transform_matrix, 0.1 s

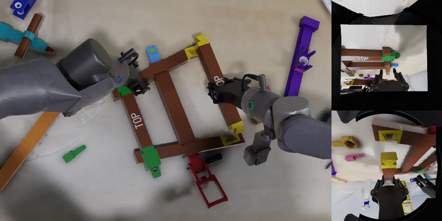R 434 -60 78, 50 21 -84, -39 92 0, 26. L 445 114 68, 28 -42 -87, 84 54 1, 40. Camera 178 198 848, 24 -18 -96, 1 -98 18
right matrix: -0.773 -0.390 0.500 0.434 -0.327 0.921 0.211 -0.060 -0.543 0.000 -0.840 0.078; gripper: 0.026
left matrix: -0.464 0.842 0.276 0.445 0.732 0.539 -0.416 0.114 -0.499 0.009 -0.867 0.068; gripper: 0.040

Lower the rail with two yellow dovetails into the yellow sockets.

right matrix: -0.774 -0.389 0.500 0.430 -0.328 0.921 0.210 -0.059 -0.542 -0.001 -0.840 0.069; gripper: 0.014
left matrix: -0.464 0.842 0.275 0.445 0.732 0.539 -0.416 0.114 -0.499 0.008 -0.867 0.068
